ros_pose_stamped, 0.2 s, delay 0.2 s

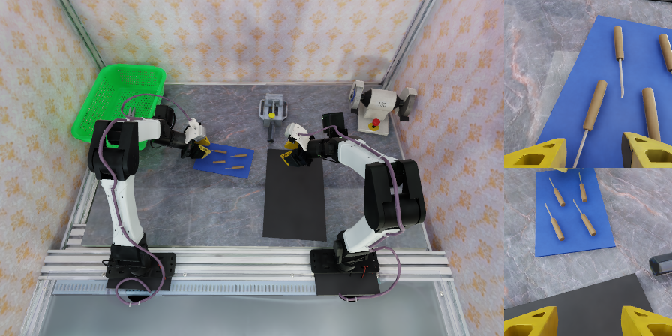R 329 -146 121, 30 77 -57, 93 -36 0, 35. L 405 127 40, 7 -84 -54, -100 -9 2, 31. Camera -187 -30 928, 49 0 -87, -2 -100 -1
right_pose: {position: {x: 0.3286, y: -0.1462, z: 0.1211}, orientation: {x: -0.731, y: -0.501, z: -0.383, w: 0.262}}
right_gripper: {position: 0.0349}
left_pose: {position: {x: 0.4046, y: 0.1268, z: 0.0405}, orientation: {x: 0.650, y: -0.589, z: 0.350, w: 0.329}}
left_gripper: {position: 0.0307}

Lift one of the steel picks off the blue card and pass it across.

right_pose: {position: {x: 0.3233, y: -0.1385, z: 0.1296}, orientation: {x: -0.716, y: -0.509, z: -0.385, w: 0.284}}
right_gripper: {position: 0.0342}
left_pose: {position: {x: 0.4045, y: 0.1267, z: 0.0405}, orientation: {x: 0.649, y: -0.589, z: 0.350, w: 0.330}}
left_gripper: {position: 0.0297}
